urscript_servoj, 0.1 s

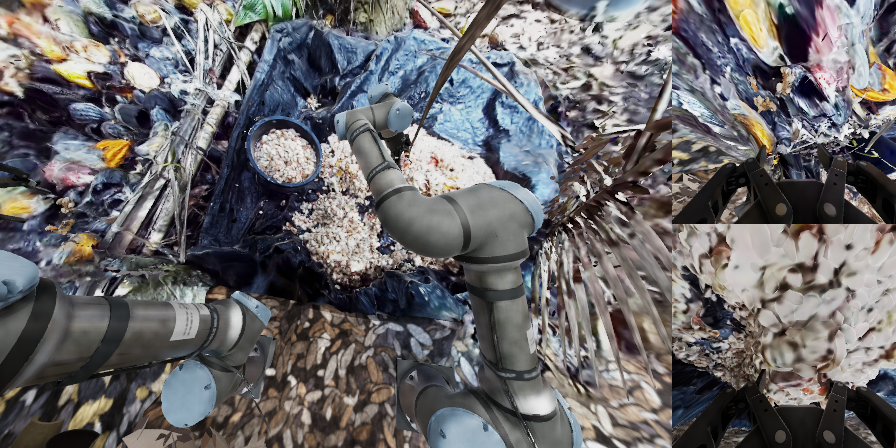R joints -68 -154 -37 -101 68 -38, 798 -217 116, -18 -48 -86, 90 -43 5, 79. L joints -20 -99 -79 -93 84 0, 340 749 437, 10 -5 -99, 93 -34 11, 79. Camera 228 -40 803, 36 11 -93, 13 -99 -7
servoj([-1.1949, -2.6825, -0.6507, -1.7616, 1.1782, -0.6646]) # right
rq_move(24) # right
servoj([-0.3413, -1.7313, -1.3737, -1.6224, 1.4616, 0.0068]) # left
rq_move(24) # left

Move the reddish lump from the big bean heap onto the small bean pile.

servoj([-1.1952, -2.6805, -0.6508, -1.7607, 1.1764, -0.6652]) # right
rq_move(35) # right
rq_move(23) # left
